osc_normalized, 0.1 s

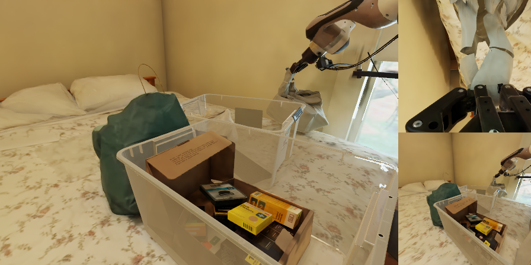R 748 -409 257, 65 -3 -76, 4 100 0, 14. Camera 181 766 445, 68 -60 -41, -66 -75 0

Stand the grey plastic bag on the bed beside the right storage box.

[0.003, -0.001, 0.000, 0.000, 0.000, 0.000, 0.99]
